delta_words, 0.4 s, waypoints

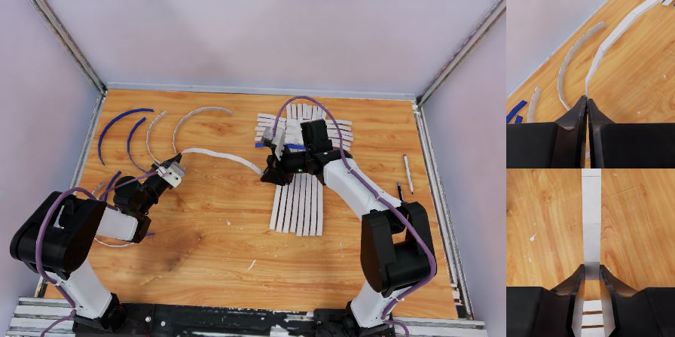R 32 763 324, -85 52 13, 29 24 92, 14. L -219 769 386, 53 7 85, 71 51 -48, 1. Camera 855, 0 91 41, 100 0 0

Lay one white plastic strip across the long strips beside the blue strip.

R right 84 down 19 near 16 tipnear 9 ccw 7 tipright 22 close 14 L right 13 up 1 away 14 tipaway 10 ccw 3 tipleft 18 close 1
